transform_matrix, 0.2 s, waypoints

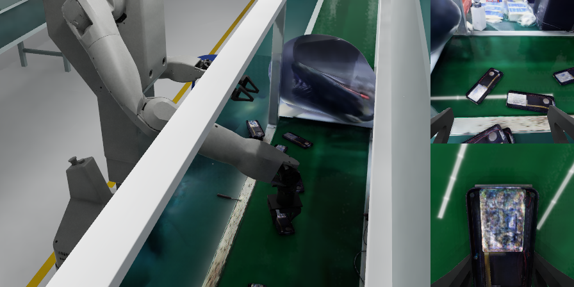R 677 -258 11, -7 12 -99, 89 46 0, 55. L 442 244 208, 93 -1 -38, 0 -100 3, 89. Base. Head 0 66. Camera 900 -1669 1150, -26 82 -51, 95 31 0
right matrix: -0.452 0.890 -0.067 0.677 0.881 0.457 0.125 -0.258 0.142 -0.003 -0.990 0.011; gripper: 0.055
left matrix: 0.378 -0.004 0.926 0.442 0.023 -1.000 -0.014 0.244 0.925 0.027 -0.378 0.208; gripper: 0.089
base: 0.000 0.000 0.000
head: 0.000 1.155

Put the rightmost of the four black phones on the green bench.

right matrix: -0.460 0.885 -0.075 0.673 0.877 0.466 0.121 -0.246 0.142 -0.010 -0.990 0.025; gripper: 0.046
left matrix: 0.378 -0.004 0.926 0.442 0.023 -1.000 -0.014 0.244 0.925 0.026 -0.378 0.208
